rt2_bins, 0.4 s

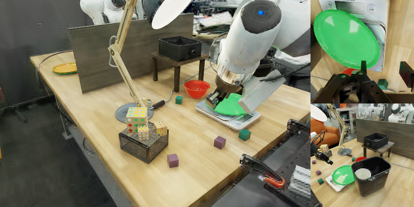R 375 39 101, 42 -38 -83, 8 92 -38, 54. Camera 27 563 433, 70 -52 -49, -61 -79 -2

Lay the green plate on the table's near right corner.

0 138 119 109 128 127 129 183
